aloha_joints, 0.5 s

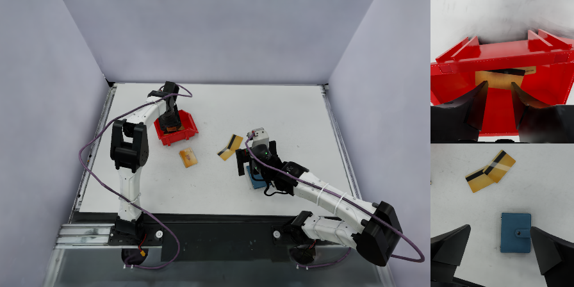R joints 45 62 42 -24 23 20, 247 -133 132, 75 20 -63, 26 -97 1, 95. L joints -14 128 105 -52 -9 -27, 457 209 41, 29 10 -95, 26 -96 -2, 35. Camera -164 9 946, 51 0 -86, 0 -100 0
[-0.239, 2.225, 1.831, -0.909, -0.155, -0.476, 0.37, 0.788, 1.085, 0.733, -0.415, 0.408, 0.351, 1.00]

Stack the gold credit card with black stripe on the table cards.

[-0.237, 2.229, 1.725, -0.778, -0.153, -0.458, 0.38, 0.788, 1.085, 0.733, -0.415, 0.408, 0.351, 1.00]
